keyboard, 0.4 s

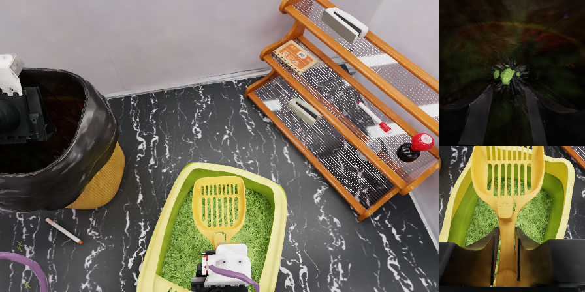R 0 545 47, -2 42 91, 100 0 3, 23. L -381 506 302, -1 75 66, 100 -3 4, 49. Camera 743, -1 89 45, 100 1 0

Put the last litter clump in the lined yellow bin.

R> a1 x23
